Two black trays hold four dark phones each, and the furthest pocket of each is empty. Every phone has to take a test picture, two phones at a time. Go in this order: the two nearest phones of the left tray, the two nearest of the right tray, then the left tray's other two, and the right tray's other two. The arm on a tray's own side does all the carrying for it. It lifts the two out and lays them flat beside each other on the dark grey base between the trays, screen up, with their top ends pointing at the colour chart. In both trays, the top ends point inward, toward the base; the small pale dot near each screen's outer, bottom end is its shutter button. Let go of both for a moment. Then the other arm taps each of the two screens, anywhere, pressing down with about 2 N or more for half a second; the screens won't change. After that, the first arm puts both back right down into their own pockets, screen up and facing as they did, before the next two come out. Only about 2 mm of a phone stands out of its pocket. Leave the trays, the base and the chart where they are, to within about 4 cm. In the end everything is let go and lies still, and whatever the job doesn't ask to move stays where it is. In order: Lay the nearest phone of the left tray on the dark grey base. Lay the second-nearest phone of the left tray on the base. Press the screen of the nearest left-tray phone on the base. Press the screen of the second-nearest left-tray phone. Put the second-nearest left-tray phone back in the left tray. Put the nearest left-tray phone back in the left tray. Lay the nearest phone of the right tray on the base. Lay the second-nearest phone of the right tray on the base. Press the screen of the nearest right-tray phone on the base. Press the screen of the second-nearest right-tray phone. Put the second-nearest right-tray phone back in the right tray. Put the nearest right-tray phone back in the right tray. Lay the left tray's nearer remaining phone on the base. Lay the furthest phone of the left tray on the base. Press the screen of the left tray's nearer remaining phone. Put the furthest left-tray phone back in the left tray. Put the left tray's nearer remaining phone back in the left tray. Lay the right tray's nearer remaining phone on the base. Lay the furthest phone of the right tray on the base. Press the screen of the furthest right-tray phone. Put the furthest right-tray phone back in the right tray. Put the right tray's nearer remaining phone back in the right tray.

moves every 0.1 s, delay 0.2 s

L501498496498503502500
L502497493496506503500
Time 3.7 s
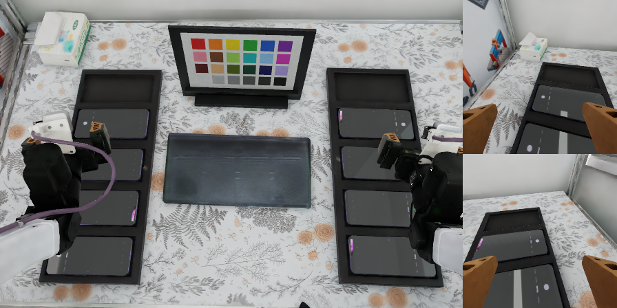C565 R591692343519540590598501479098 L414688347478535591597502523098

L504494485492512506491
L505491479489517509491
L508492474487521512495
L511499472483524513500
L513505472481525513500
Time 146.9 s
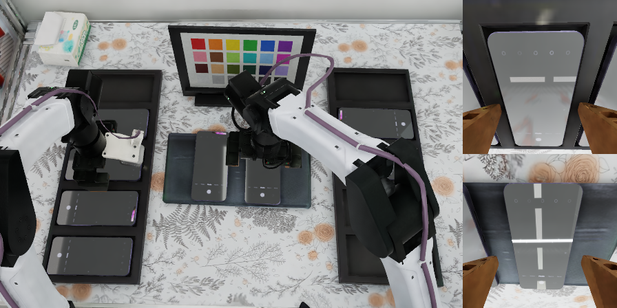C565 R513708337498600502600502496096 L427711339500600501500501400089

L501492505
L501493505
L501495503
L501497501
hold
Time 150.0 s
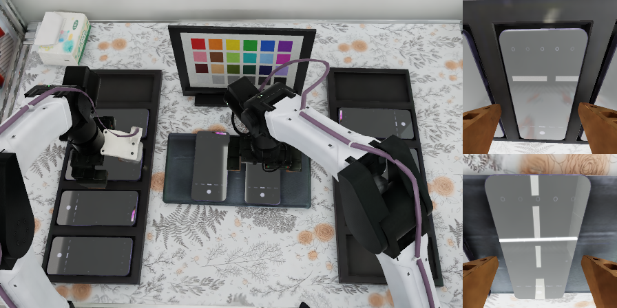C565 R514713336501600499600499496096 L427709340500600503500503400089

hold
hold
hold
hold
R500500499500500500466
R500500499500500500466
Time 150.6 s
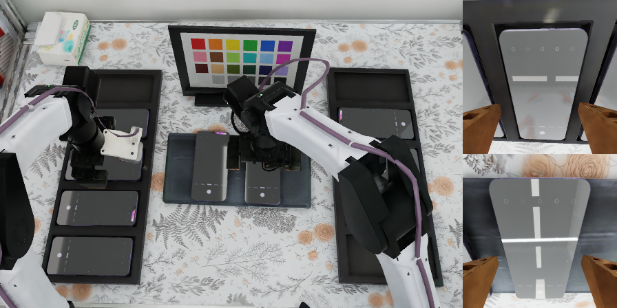C565 R514712337500600500600500496096 L427709340500600503500503400089

R500500499500500500481
R500500499500500500488
R500500499500500500488
R500500499500500500488
R498490501502500502490
R497480503504500504490
R496472505506500505490
R495463506508500507490
R500458504508496506490
R506455501507493506490
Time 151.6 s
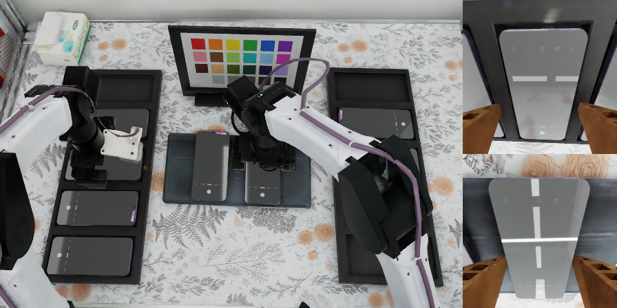C565 R514712337500600500600500496075 L427709340500600503500503400089

R519459496505485504490
R531467490503478501490
R539474486502473500490
R541476487502471500490
R539478488503469501490
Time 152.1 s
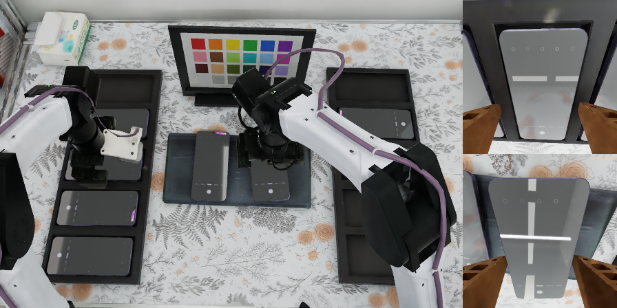C565 R520703335498600503599501512075 L427709340500600503500503400089

R535480490504468502490
R534482490504467502490
R534484490504467502490
R534485491504467502490
R534485490504467502490
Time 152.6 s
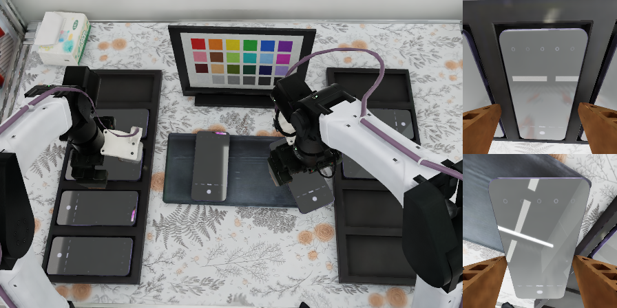C565 R535701329500600501590499544075 L427709340500600503500503400089

R534486490504467502490
R534487489504467502490
R534488489503467501490
R535488489503466501490
R535489489504466501490
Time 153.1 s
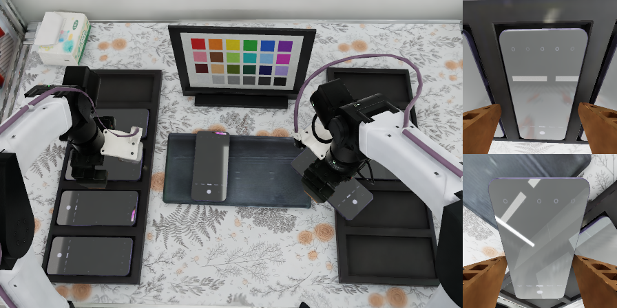C565 R550700324501600501569499572075 L427709340500600503500503400089

R535490487504466501490
R535492487503466501490
R534493487503466500490
R535497487503466500490
R533499487503467500490
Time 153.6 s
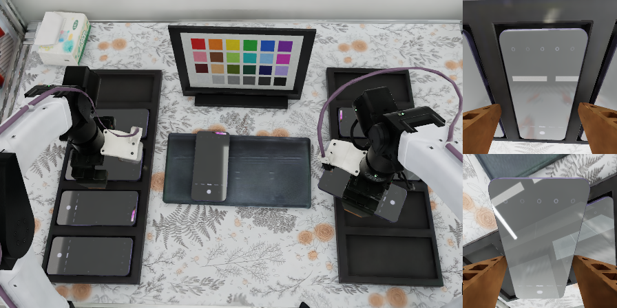C565 R564699319501600501539499592075 L427709340500600503500503400089

R523498491504474500490
R517500494504478501490
R513502495504481501490
R510500496504486501490
R506502497504491501490
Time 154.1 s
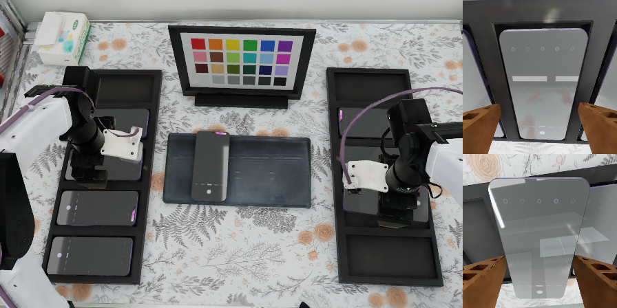C565 R574702315502600501512499599075 L427709340500600503500503400089

R501503499504494502490
R501504500504496502490
R501504499503497502490
R501504500503498502490
R501505499502499502490
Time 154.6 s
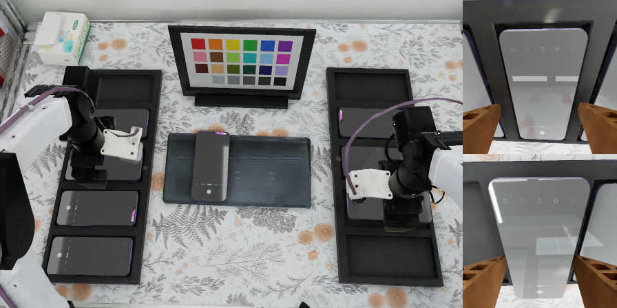C565 R575705315502600502505498600075 L427709340500600503500503400089

R501507498
R501507497
R501506497
R501504497
R501503496
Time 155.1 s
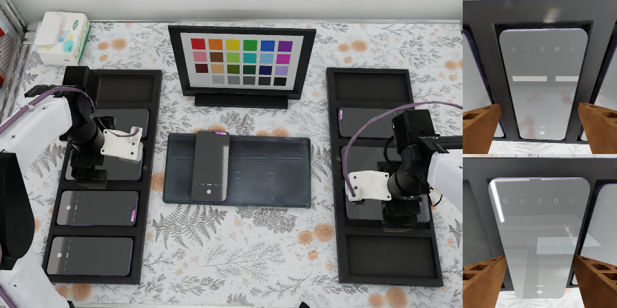C565 R575707316502600504505496600075 L427709340500600503500504400089

R501503495
R501503495
R500501496
R498500498
R497499499
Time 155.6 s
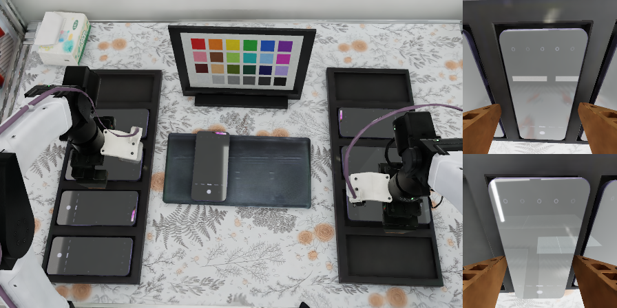C565 R576708315502600504505496600075 L427709340500600504500504400089

R498499499
hold
hold
hold
hold
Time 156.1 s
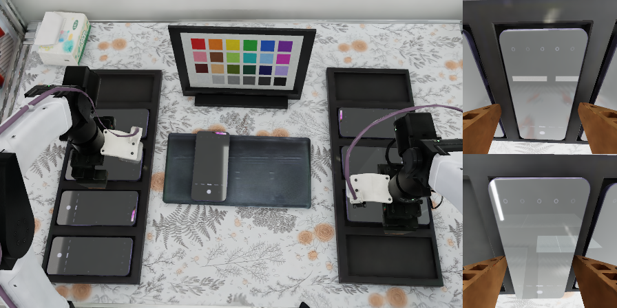C565 R575708315500600504504496600075 L427709340500600504500504400089

R501501499
R502503498499501499490
R502504498498500499490
R501505499498500499490
R501507498497500499490
R501508498496500499490
R501510497495500499490
R501511496495500499490
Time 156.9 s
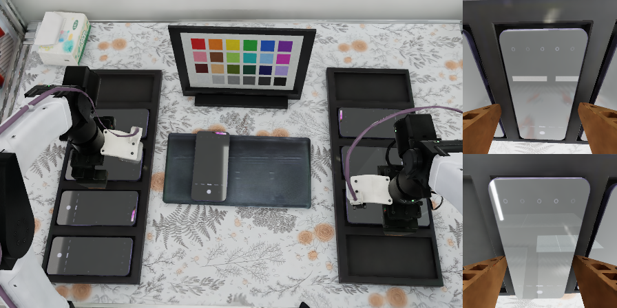C565 R575709314500600502504498600075 L427709340500600504500504400089

R501510497495500499490
R501510496495500499490
R502511495494500499490
R502511494494500499490
R502512493493500499490
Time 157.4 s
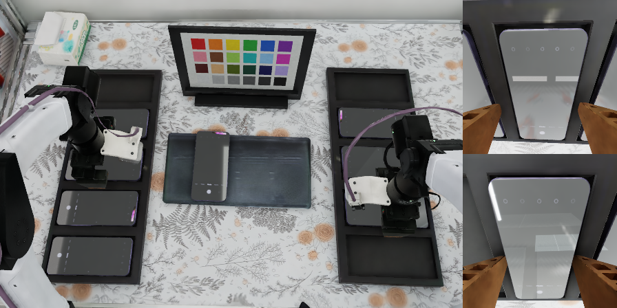C565 R575711314500600500504500600075 L427709340500600504500504400089

R500500500500500500490
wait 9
R500501500500500500514
R500501500500500500514
R500501499500500500511
R500502494497500500500
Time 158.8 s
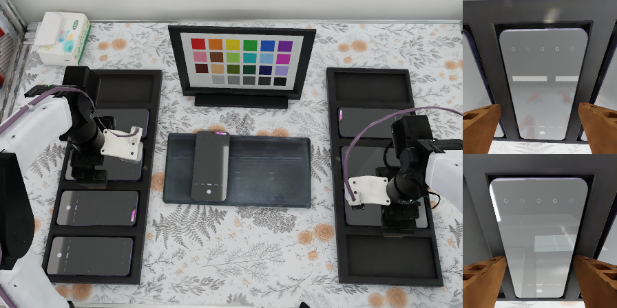C565 R575711315500600502504498600087 L427709340500600504500504400089

R500502494497500500500
R500502494497500500500
R500496497500500500500
R500489499503500500500
R500480501505500500500
R500470504507500500500
R492473506506504501500
R484479507504507501500
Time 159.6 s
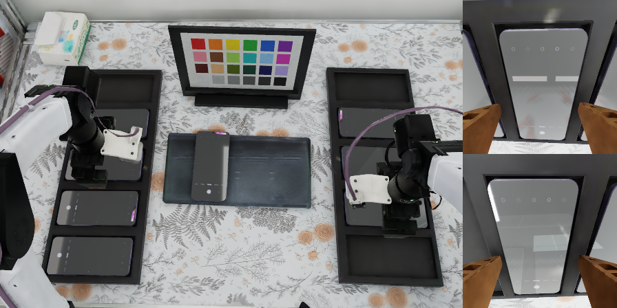C565 R575708315500600505504495600087 L427709340500600504500504400089

R471484512502514501509
R460485515502520502509
R466488515502520502505
R466493514500524501500
R465496513499527501500
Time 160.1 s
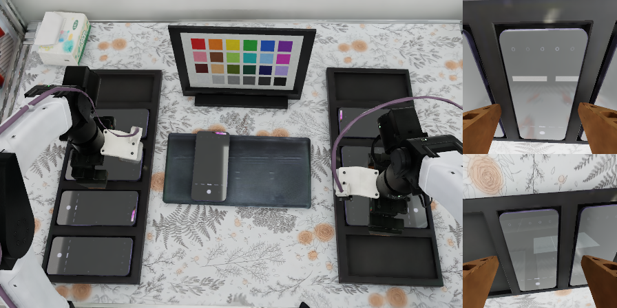C565 R565703317499600508514492599096 L427709340500600504500504400089

R468495513499524501500
R466495514500525501500
R464495514500527501500
R468496514500523500500
R464496514501524500500
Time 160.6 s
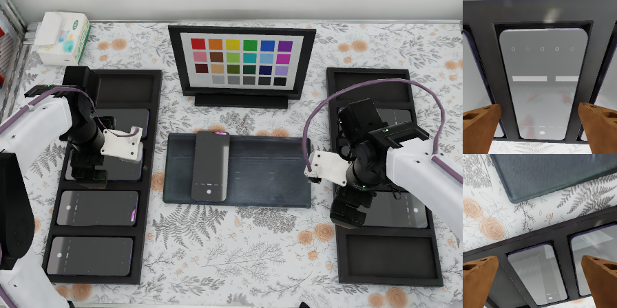C565 R552703320498600505539496592096 L427709340500600503500503400089

R464496514500526500500
R468496513501523500500
R465497514501524500500
R463497513500526500500
R467497514501522500500
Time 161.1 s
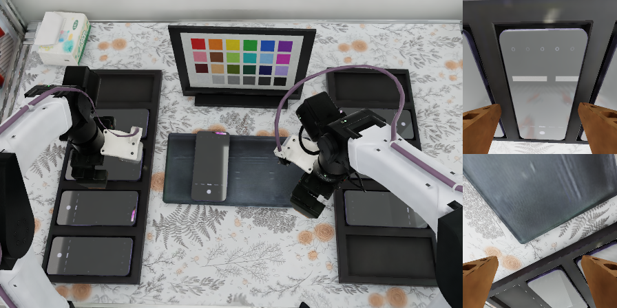C565 R539703323497600504560498580096 L427709340500600503500503400089

R464498514501523500500
R463498512500525500500
R466498513500522500500
R463499512501523501500
R462499511500525500500
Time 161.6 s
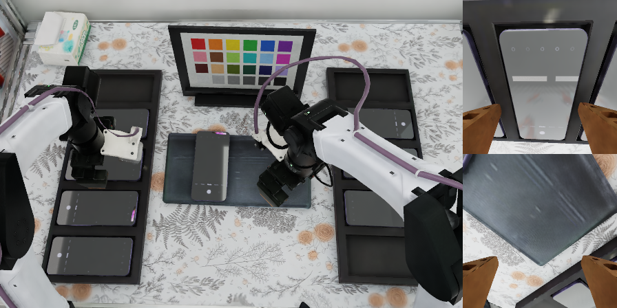C565 R524702327496600504577500563096 L427709340500600503500503400089

R466499510500522500500
R462500511500523500500
R462500509499525500500
R467500510500522500500
R464501508500523500500
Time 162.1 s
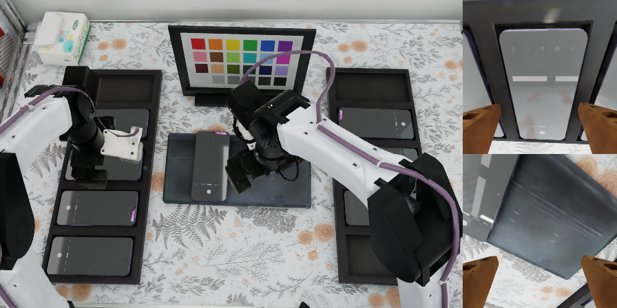C565 R511702331496600504590502543096 L427709340500600503500503400089

R463502507499524500500
R466502508499521500500
R465503507499522500500
R467503505498522499500
R468503505499522500500
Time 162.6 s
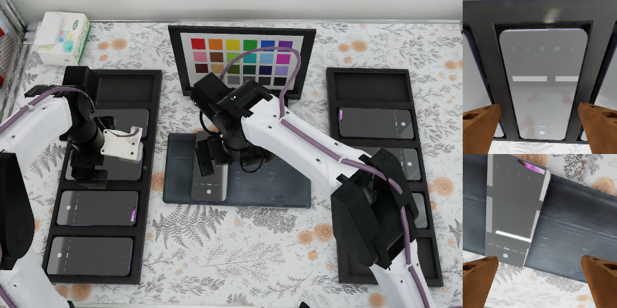C565 R497702334494600505598505520096 L427709340500600503500503400089

R472505502498519499500
R479505499498517498500
R485505500498513498500
R494510497497509496500
R500514495497506495500
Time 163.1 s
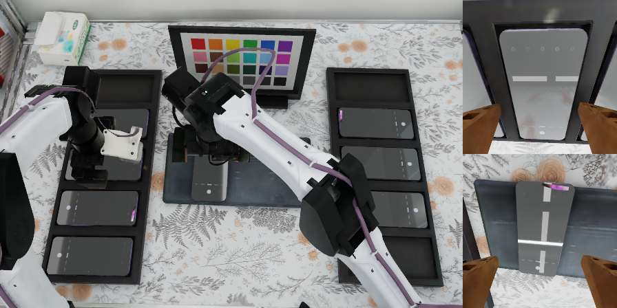C565 R485702338492600506600508500096 L427709340500600503500503400089

R501517495497504495500
R501517495498502496500
R499515497499502496500
R499516497499501496500
R499517498499501496500
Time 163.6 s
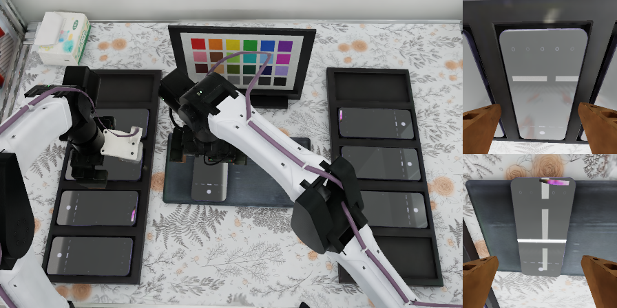C565 R486704337495600502600505496096 L427709340500600503500503400089

R498517498499501497500
R498514498500501497500
R498511499
R498511499
R498511499
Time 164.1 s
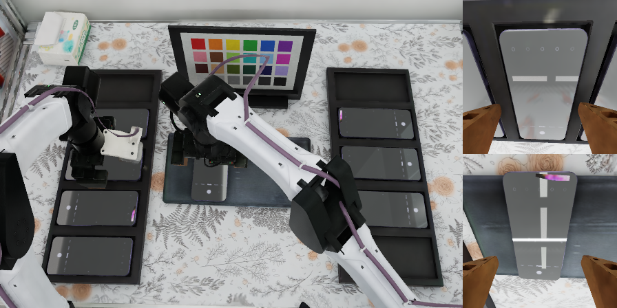C565 R486706336496600501600504496096 L427709340500600503500503400089

R498511499
R498511499
R498510499
R498508500
R499503502
R500498504
R500496505
R499497504
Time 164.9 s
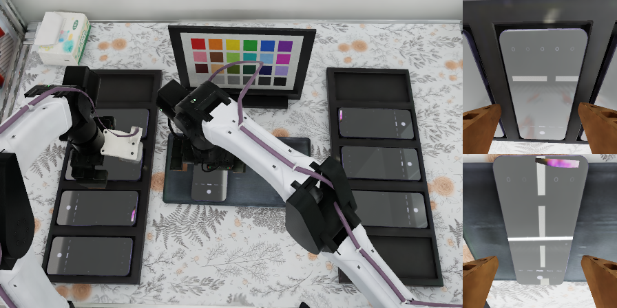C565 R486709335499600500600501495096 L427709340500600503500503400089

R499496503
R498497503
R498497503
R498497503
R499498502
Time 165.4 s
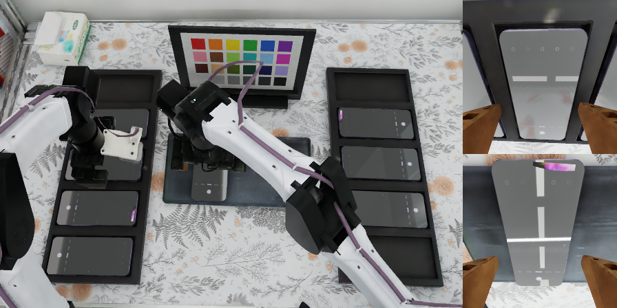C565 R486709335499600501600501495096 L427709340500600503500503400089

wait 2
R500503500
R500506500499500499500
R500508499
R502510498
R504512496497500497500
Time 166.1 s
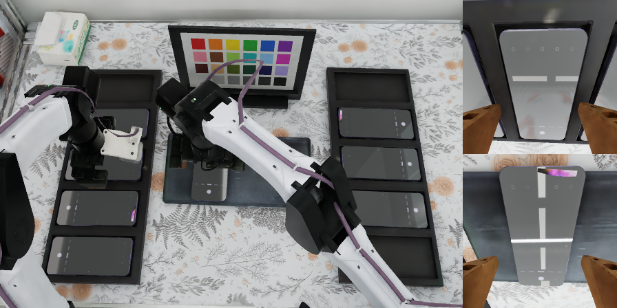C565 R485709336498600502600502495096 L427709340500600503500503400089

R504513496497500497500
R503512496497500497500
R503509496497500498500
R503505497
R503502496
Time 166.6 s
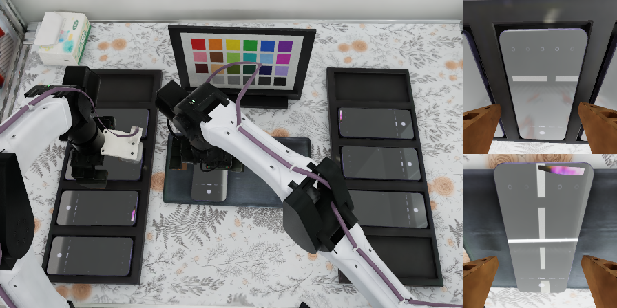C565 R485712336499600501600501495096 L427709340500600503500503400089

R503502496
R503502496
R503502496
R503502496
R502502496
R503502496
R502502496
R502502497
R501502497
R501502498
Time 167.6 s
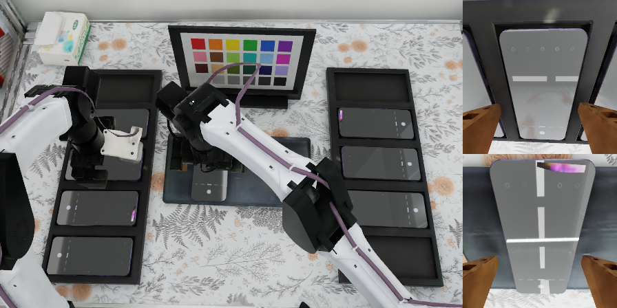C565 R485712336500600500600500495096 L427709340500600503500503400089

R501502498
R501502499
R501502499
hold
hold
R500500500500500500466
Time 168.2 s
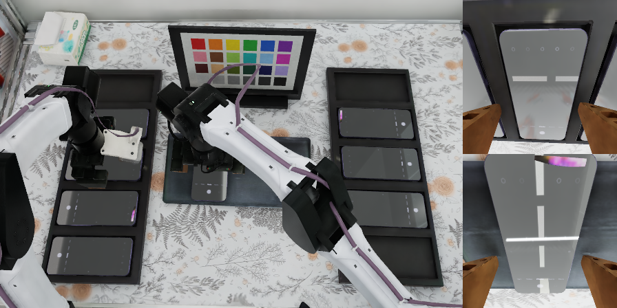C565 R486712335500600499600500495096 L427709340500600503500503400089

R500500500500500500466
R499500500500500500481
R499500500500500500488
R499500501500500500488
R500500501500500500488
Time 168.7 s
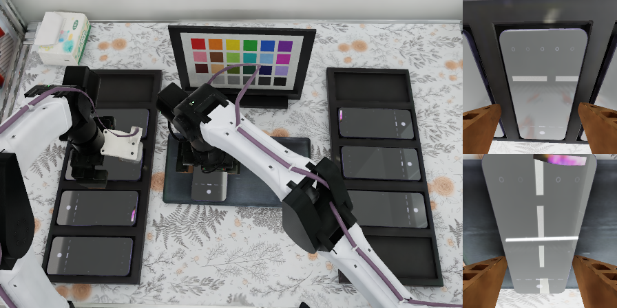C565 R486712335500600499600499495075 L427709340500600503500503400089

R497488502502500502490
R495476504504500504490
R494466505506500506490
R494457507508500508490
R502455503508496508490
R509452500507493507490
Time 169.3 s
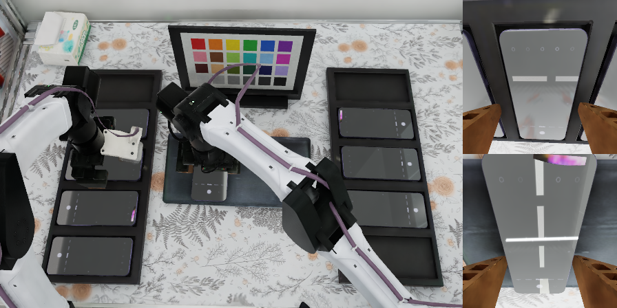C565 R486712335501600498600499495075 L427709340500600503500503400089

R519451496508487508490
R522452498510482510490
R523458500510481510490
R521460504511480511490
R520465504512478511490
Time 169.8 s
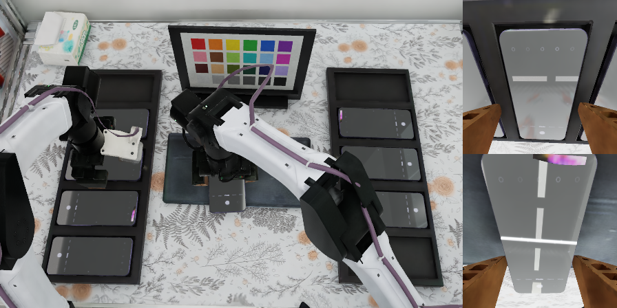C565 R498707326505600494600496509075 L427709340500600503500503400089

R520468502511479510490
R522469500511478509490
R523470500511478509490
R522472500511479509490
R524473500510479508490
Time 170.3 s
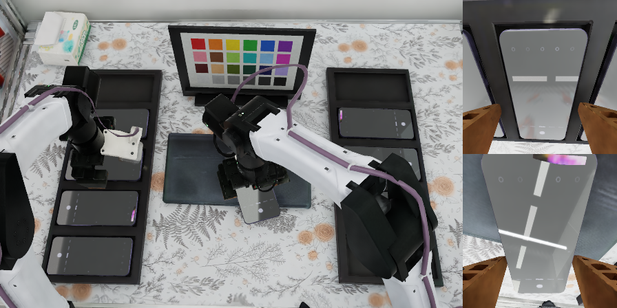C565 R511704320504600495595498532075 L427709340500600503500503400089

R525475500510478508490
R524476500510479508490
R526477498510478507490
R527478497510477507490
R525479498510478507490
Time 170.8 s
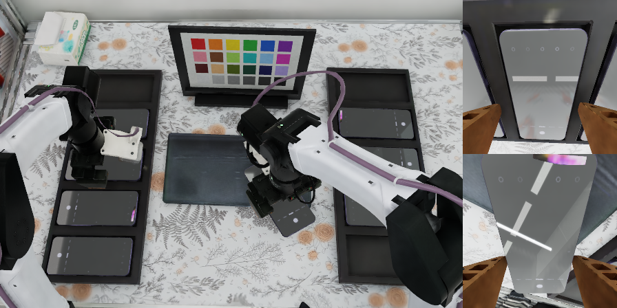C565 R525702314504600494585500553075 L427709340500600503500503400089

R527481497510478506490
R529482497510477506490
R527483498510478506490
R529483497510477505490
R530485497511476505490
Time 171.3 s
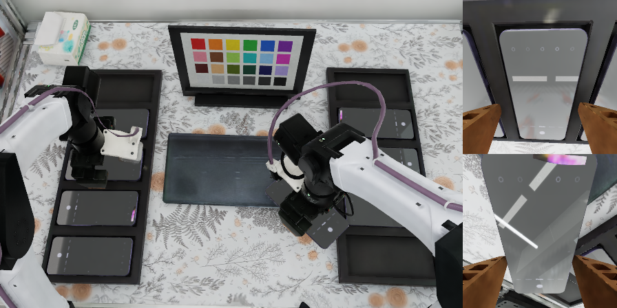C565 R539701307503600494570502571075 L427709340500600503500503400089

R528486496510478504490
R530487496510477504490
R532488495510476503490
R531489495509477502490
R532490494509476502490
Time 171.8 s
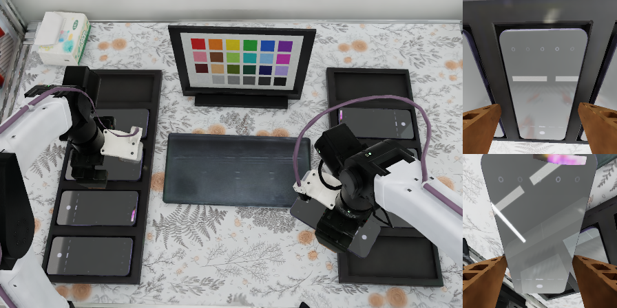C565 R552700301502600496552503586075 L427709340500600503500503400089

R534492492509475501490
R533494490508477500490
R534495489507476500490
R535497490507475499490
R535499488506476499490
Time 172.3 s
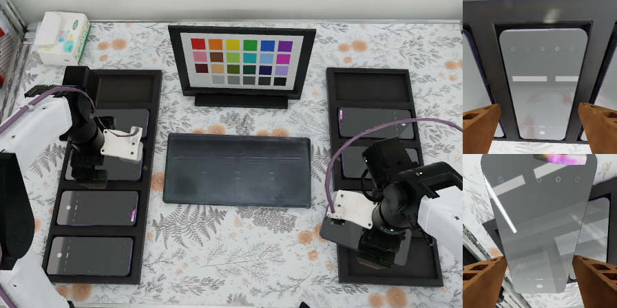C565 R566699296501600499531500595075 L427709340500600503500503400089

R529502489506477499490
R523503492506479499490
R516503495506483499490
R509504501507488499490
R503505506508492500490
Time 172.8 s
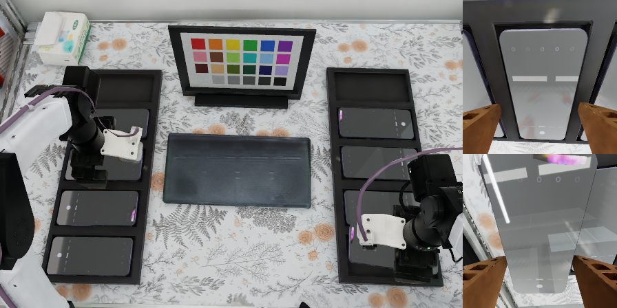C565 R577702289501600498511502599075 L427709340500600503500503400089

R502506509509495500490
R502506511509497500490
R501505512509498500490
R501504513509498500490
R501505512508499500490
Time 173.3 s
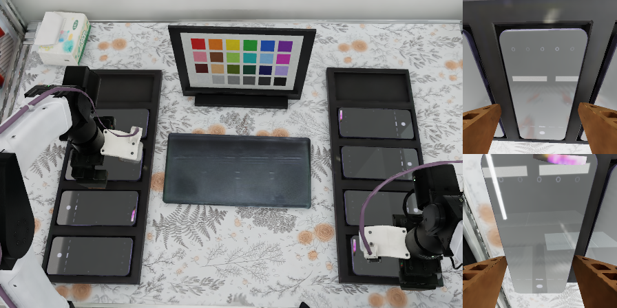C565 R578706288501600498505502600075 L427709340500600503500503400089

R501505511507499500490
R501504510507499500490
R501501510507499500490
R501499509507499500490
R501498509507499500490
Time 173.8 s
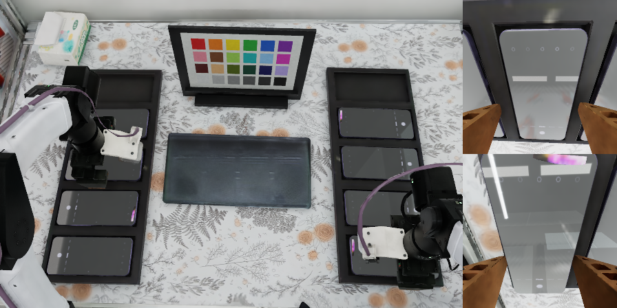C565 R578708289501600499505501600075 L427709340500600503500503400089

R501498509506499500490
R501498509506499500490
R500498508506499500490
R500498506505500500490
R500497504504500500490
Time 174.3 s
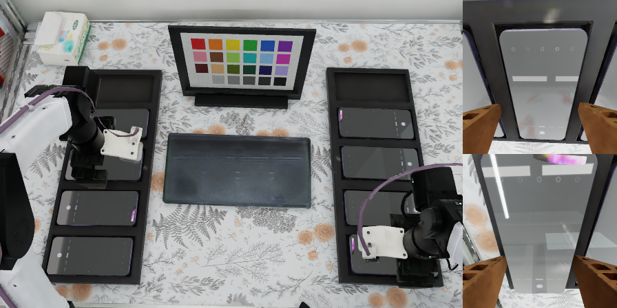C565 R578708290501600502504498600075 L427709340500600503500503400089

R500497503
hold
hold
hold
R500502499499500500490
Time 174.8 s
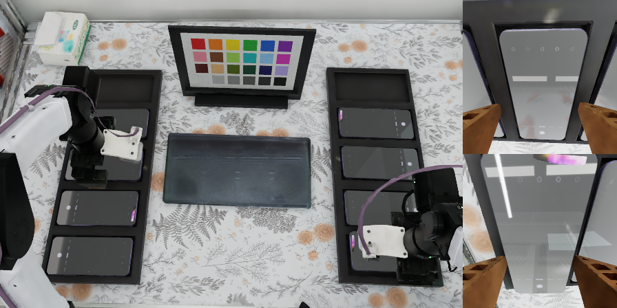C565 R578708291501600505504495600075 L427709340500600503500503400089

R501504498497501500490
R501506497496500500490
R501508495494500500490
R500509494493500500490
R500509494493500500490
R500509494493500500490
R500509493493500500490
R500509493492500500490
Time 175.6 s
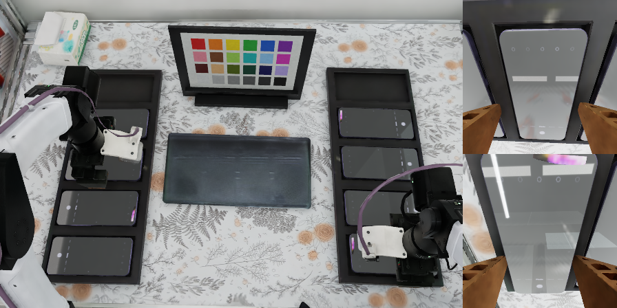C565 R578710290501600500504500600075 L427709340500600503500503400089

R500509492492500500490
R500509491492500500490
R500500500500500500490
hold
hold
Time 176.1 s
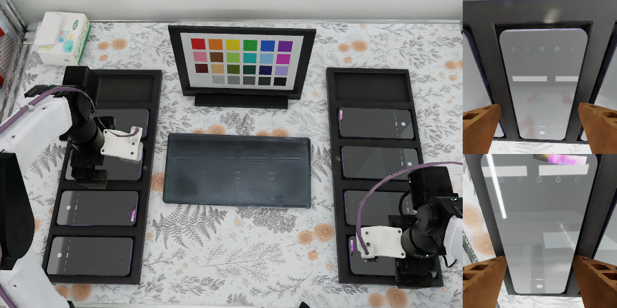C565 R578711289501600497504503600075 L427709340500600503500503400089

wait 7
R500500500500500500514
R500500500500500500514
R500500500500500500511
R500501504
R500501504
R500501504
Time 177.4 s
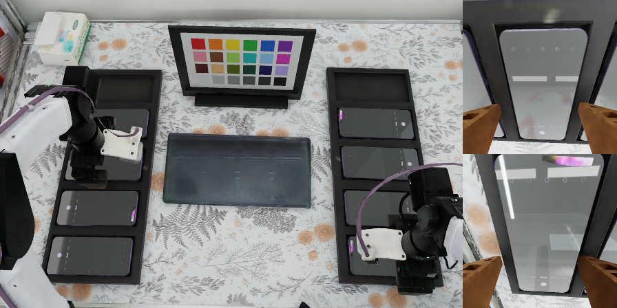C565 R578711288501600495504505600087 L427709340500600503500503400089

R500495506504500500500
R500489509507500500500
R500479511509500500500
R500471511510500500500
R500461501500500500500
R500454489490500500500
R500466482486500500500
R500483476486500500500
